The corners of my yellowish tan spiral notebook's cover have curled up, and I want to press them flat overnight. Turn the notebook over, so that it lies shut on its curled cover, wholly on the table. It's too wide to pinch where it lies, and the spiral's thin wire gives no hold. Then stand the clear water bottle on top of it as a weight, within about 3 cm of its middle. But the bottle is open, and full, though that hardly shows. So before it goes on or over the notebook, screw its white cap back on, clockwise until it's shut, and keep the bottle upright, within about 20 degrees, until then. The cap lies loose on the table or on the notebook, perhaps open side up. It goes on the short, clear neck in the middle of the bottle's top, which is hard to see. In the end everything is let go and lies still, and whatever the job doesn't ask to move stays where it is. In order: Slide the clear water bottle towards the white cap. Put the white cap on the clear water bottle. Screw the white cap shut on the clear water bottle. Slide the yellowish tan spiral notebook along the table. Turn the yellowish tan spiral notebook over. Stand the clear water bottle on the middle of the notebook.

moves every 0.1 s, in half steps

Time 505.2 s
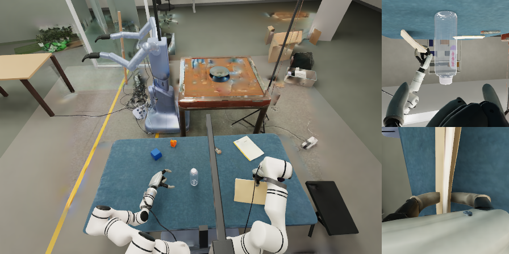C548 R601789386491580441508560580010e586667349 L463773391593525526473500596093e401703316

R492560493490494495524
R489554487492496497523
R500528502500498496514
R504516504506500496521
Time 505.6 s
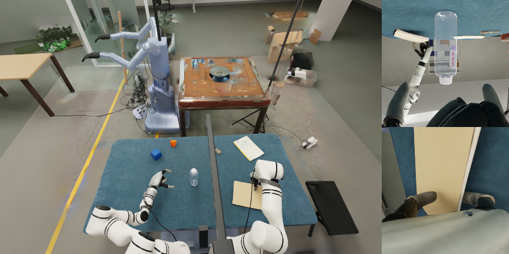C548 R600798385494578438507562578032e584675352 L463773391593525526473500596093e401703316

R502512506510500499520
R501508512514500499516
R501502520514500499509
R501500520514502499506
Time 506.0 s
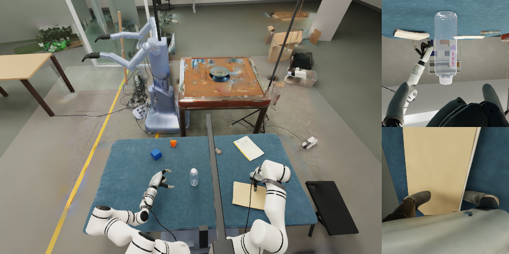C548 R600800387495583445507555583048e589676350 L463773391593525526473500596093e401703316

R501500512508502499500
R501500510506500500508
R499500514510500499508
R501500516512500499506
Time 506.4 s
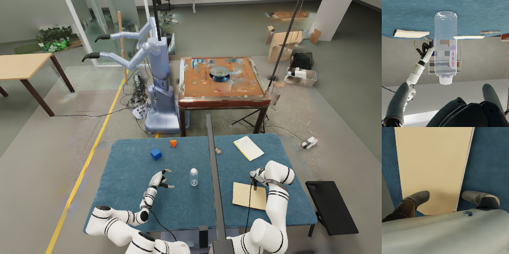C548 R600800390496587450508550586052e593677349 L463773391593525526473500596093e401703316

R499500514510500499500
R501500508506500500500
hold
Re494498504
